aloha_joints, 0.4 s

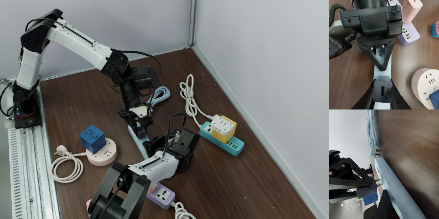R joints 37 148 112 -21 -63 36, 359 56 36, -33 86 -39, 14 -36 -92, 0. L joints -32 117 84 -36 27 44, 352 91 64, 4 -57 -82, -99 -15 6, 28. Camera 185 -572 896, 24 64 -73, 94 -35 0
[-0.555, 2.041, 1.473, -0.623, 0.478, 0.760, 0.29, 0.644, 2.576, 1.955, -0.360, -1.094, 0.636, 0.00]

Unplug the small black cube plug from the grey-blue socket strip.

[-0.559, 2.023, 1.484, -0.580, 0.492, 0.762, 0.00, 0.645, 2.608, 1.945, -0.397, -1.049, 0.631, 0.00]
